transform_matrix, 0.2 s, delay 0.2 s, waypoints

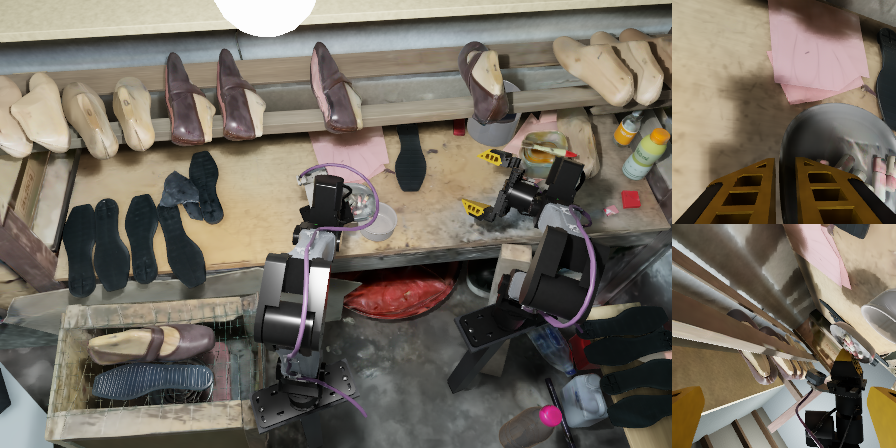R 264 -257 175, 80 57 -20, -50 45 -74, 92. L 359 47 108, 71 -30 -64, -14 -95 28, 8. Camera -264 261 1104, 49 -18 -86, -35 -94 0
right matrix: 0.331 -0.503 0.798 0.264 -0.686 0.453 0.570 -0.257 -0.648 -0.736 -0.196 0.175; gripper: 0.092
left matrix: 0.695 -0.141 0.705 0.359 0.109 -0.949 -0.297 0.047 0.711 0.283 -0.644 0.108; gripper: 0.008

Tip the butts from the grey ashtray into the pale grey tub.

right matrix: 0.327 -0.501 0.802 0.264 -0.687 0.456 0.565 -0.257 -0.649 -0.736 -0.195 0.175; gripper: 0.093
left matrix: 0.682 -0.086 0.726 0.360 0.006 -0.992 -0.123 0.052 0.731 0.088 -0.676 0.109; gripper: 0.000
